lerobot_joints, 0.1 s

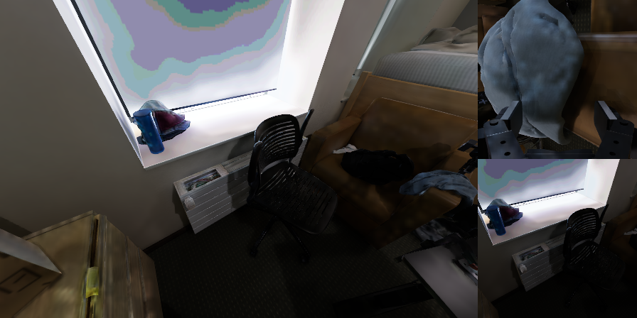R joints -238 -29 63 -74 -83 -84, 440 -405 -59, -30 71 -64, 25 -59 -77, 60. Camera 119 874 488, 74 -15 -65, -18 -98 2
{"j1.pos": -238.4, "j2.pos": -29.0, "j3.pos": 62.7, "j4.pos": -73.9, "j5.pos": -83.3, "j6.pos": -84.4, "grip.pos": 70}

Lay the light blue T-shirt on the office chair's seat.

{"j1.pos": -238.4, "j2.pos": -28.8, "j3.pos": 62.7, "j4.pos": -74.2, "j5.pos": -83.3, "j6.pos": -84.3, "grip.pos": 70}
